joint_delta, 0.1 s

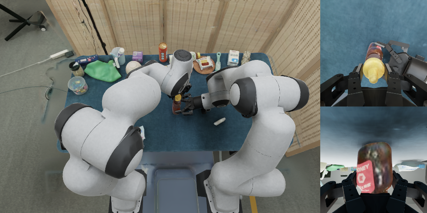R joints -5 29 8 -136 83 115 -28, 425 -29 62, -2 93 -38, -100 -2 1, 58. L joints -17 0 -16 -134 0 134 -98, 425 -22 202, 0 0 -100, 35 -94 0, 38. Camera -45 53 1088, 42 2 -91, 0 -100 -2

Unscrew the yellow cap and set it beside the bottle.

R500500500500500500500527 L512485509476496509630462
